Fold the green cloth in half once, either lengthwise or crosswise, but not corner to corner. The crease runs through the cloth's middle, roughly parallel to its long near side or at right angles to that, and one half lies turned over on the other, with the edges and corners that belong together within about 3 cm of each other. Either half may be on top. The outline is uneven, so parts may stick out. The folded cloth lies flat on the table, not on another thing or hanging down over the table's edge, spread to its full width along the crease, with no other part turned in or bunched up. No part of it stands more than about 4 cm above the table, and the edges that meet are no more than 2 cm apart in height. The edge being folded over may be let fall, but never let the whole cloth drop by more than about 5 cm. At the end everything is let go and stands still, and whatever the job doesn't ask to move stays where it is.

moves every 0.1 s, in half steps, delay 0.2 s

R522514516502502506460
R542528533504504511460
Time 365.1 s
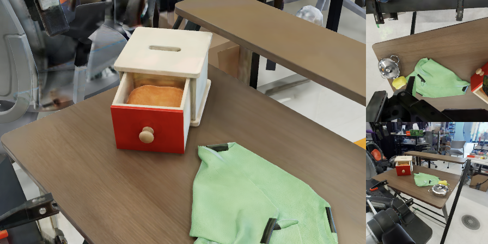C536 R468556371524596486457523587089e378449296

R563540548505508517460
R562536544505508515460
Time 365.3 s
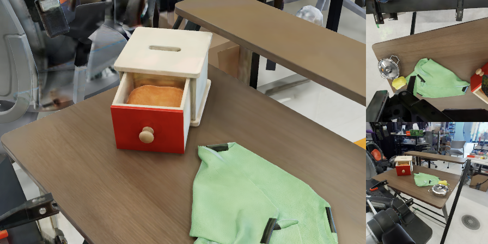C536 R468557372523596486457523587082e379448297

R570542550503508518463
R573544553503508518473
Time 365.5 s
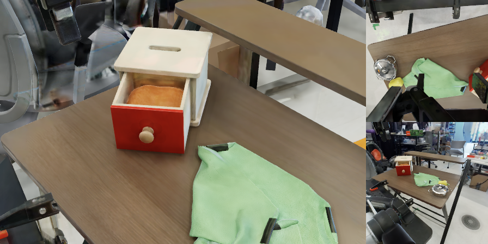C536 R471559374519597487457520588062e384448300

R579546559504508520483
R567538548503506516492
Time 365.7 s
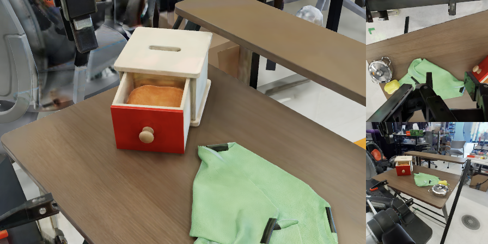C536 R475562377515598488458517589043e392447303

R569542548503506516500
R570544550501506516500
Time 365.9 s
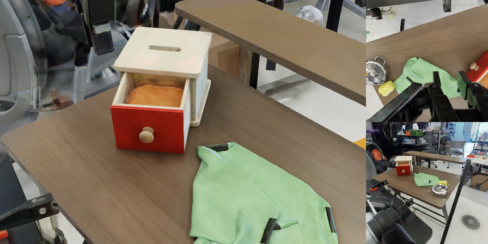C536 R479565381510599489459514590030e400448307

R575546552501508518500
R561536542501506516500
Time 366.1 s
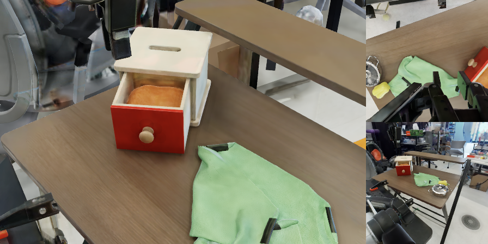C536 R483568384506599491460511591030e407449310

R563542541501506516500
R563544543500506519500
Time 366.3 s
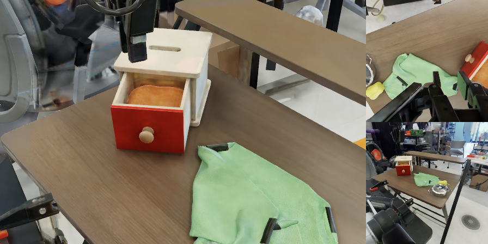C536 R487571388503600492462508592030e414451312

R567548547500508521500
R556540539499506517500
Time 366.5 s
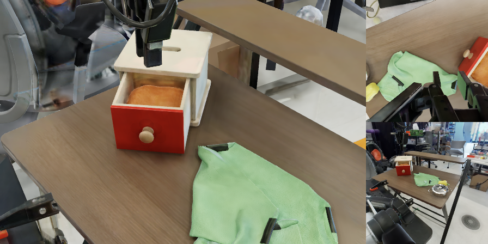C536 R491575391499600493463506593030e421454315

R558546541501506518500
R557550543502506520500
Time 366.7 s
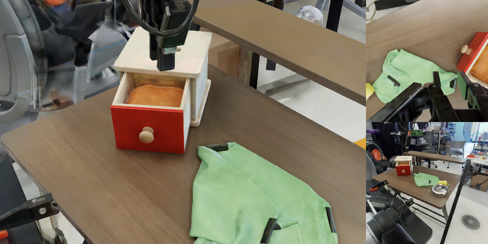C536 R495578394495600494464504593030e427457317

R563554548503506522500
R550544539502506520500
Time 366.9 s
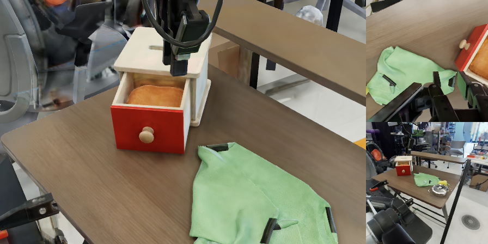C536 R499581396492599494466503594030e433461320

R549550544505506522500
R548556546505506524500
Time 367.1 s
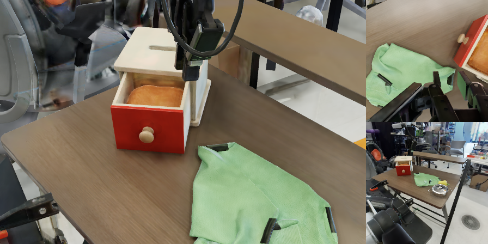C536 R503585399488599495468501595030e439465322

R551560549506506525500
R544550541505504522500
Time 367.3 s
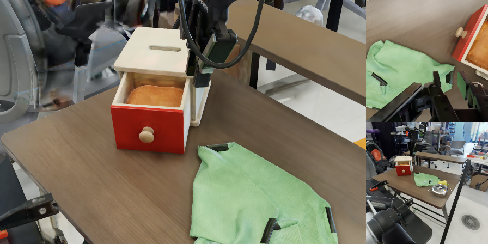C536 R507589402484599496469499595030e444470324

R540558542505506522500
R538564543505506522500
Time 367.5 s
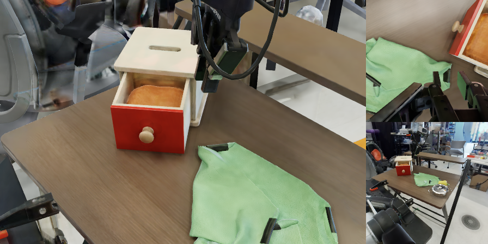C536 R510593404480598497471497596030e449476326

R536568543505506524500
R531560539506504519500
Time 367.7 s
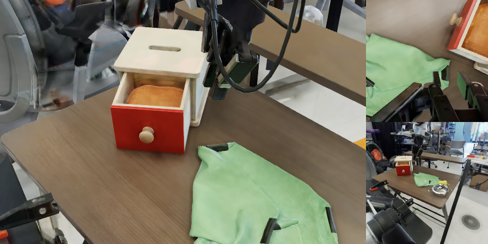C536 R513598407476597498473495596030e453482328

R521558533506504519500
R512552526505504517500
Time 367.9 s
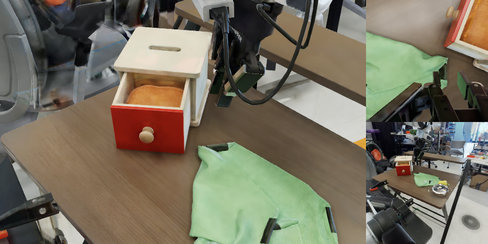C536 R515602409471596500475493597030e457489330

R506544521503502516500
R503536518502502514500
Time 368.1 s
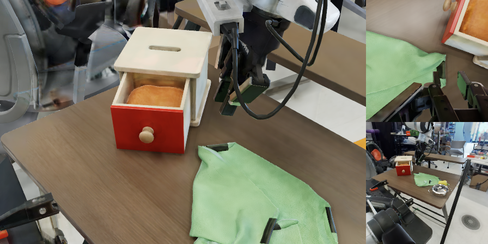C536 R516607411468595502477491597030e459495332

R502528514504502511500
R500522513503500510500
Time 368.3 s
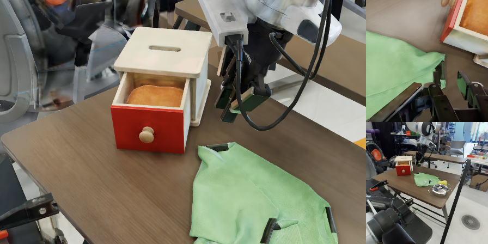C536 R517611412465594502478489597030e461499333

R499518509503500510500
R499514509502500508500
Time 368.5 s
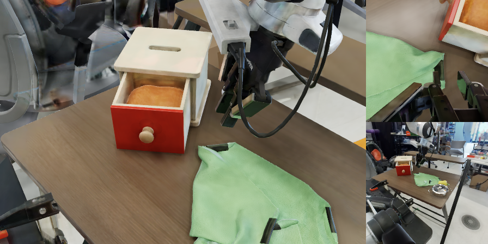C536 R517614413464593503479488597030e462502333

R499514509502500508500
R498514507500500508500
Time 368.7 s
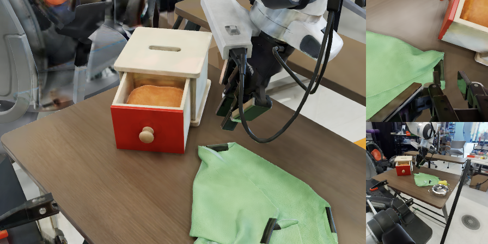C536 R517615413463593504480488597030e462504334

R495510506500500508500
R497506505500498508500
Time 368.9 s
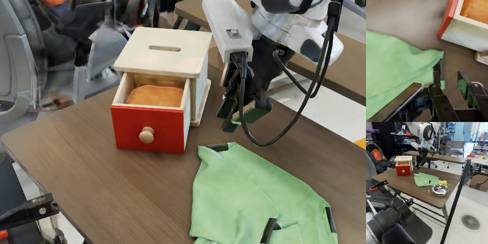C536 R518617414462592504480487597030e463506334

R497500503502498506500
R497496503
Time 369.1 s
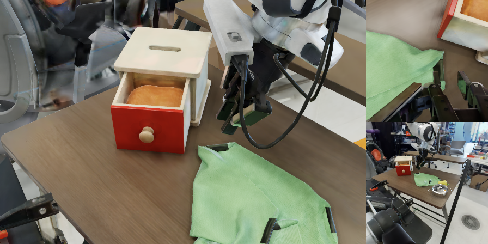C536 R517618414461592504481487597030e463507335

R496496501
R494494502
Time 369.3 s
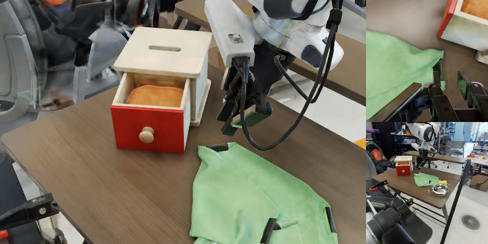C536 R518618414461592504481487597030e463508335

R496496501
hold
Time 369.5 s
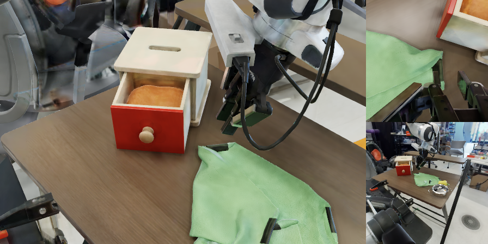C536 R517618414460592505481486597030e463508335

hold
hold
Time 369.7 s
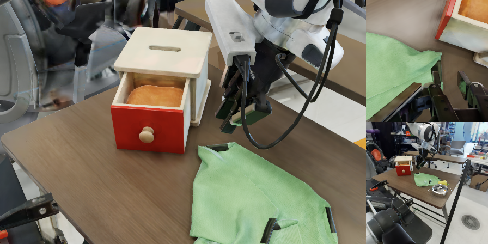C536 R517617414459591505480486597030e463508335

hold
hold
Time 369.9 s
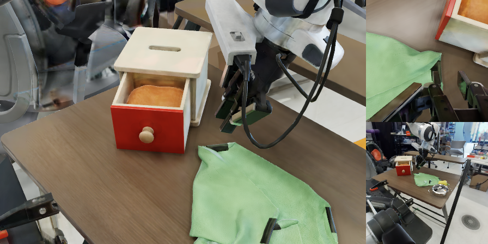C536 R517617414459591505480486597030e463509335

hold
hold
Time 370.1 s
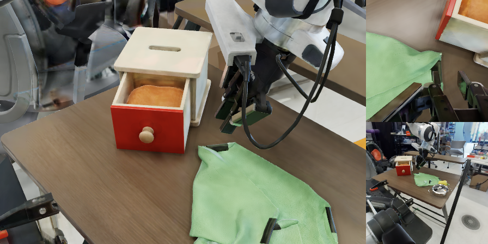C536 R517618414459591505480486597030e463509335

R501514498
R501524496
R503532495
R504528499
R505526503
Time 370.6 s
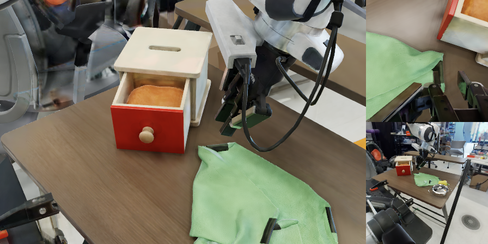C536 R517619414459591504480486597030e463509335

R506522505
R506522505
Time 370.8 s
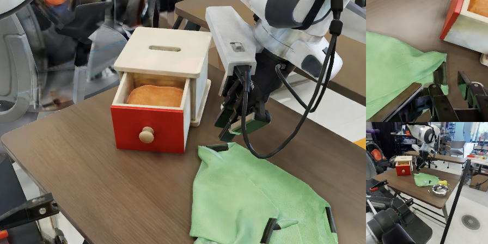C536 R517621413458591504480487597030e463511335

R508524506
R508524506
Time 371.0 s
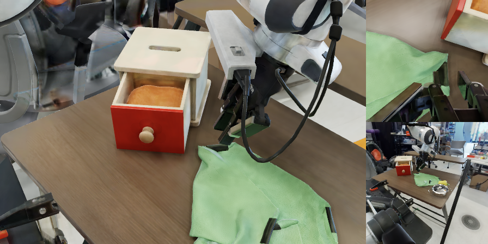C536 R516622413458590504480486597030e464512336

R510524505
R511518507
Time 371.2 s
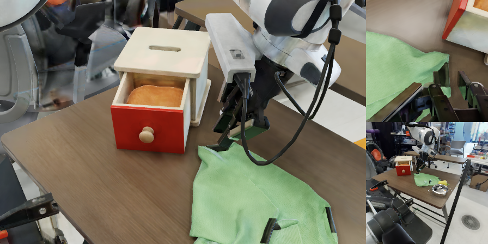C536 R516624413457590504480487597030e464513336

R511514507
R511508507
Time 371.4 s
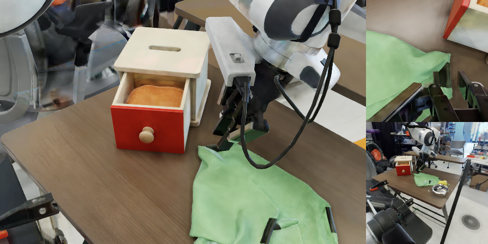C536 R516625413457590504480487597030e464513336

R511506507
R508506506
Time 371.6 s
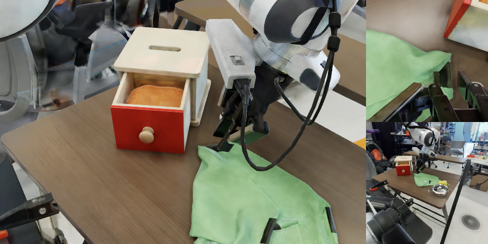C536 R516625413457590504480486597030e464514336

R508506506
R506506505
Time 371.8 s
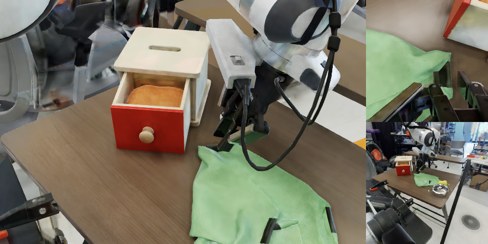C536 R516625413457590504480486597030e464514336

R502506501
R502504499
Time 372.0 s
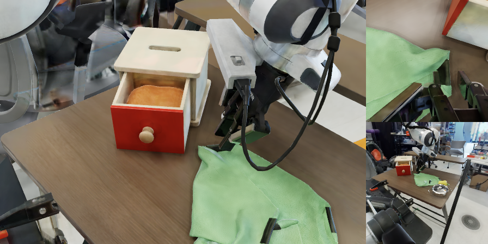C536 R517626414458591505480486597030e464514336

hold
R501500496
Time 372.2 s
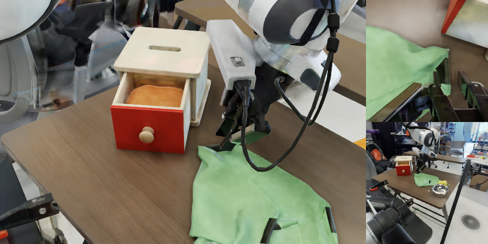C536 R517626414459591505480486597030e464514336

R499500496
R499500496
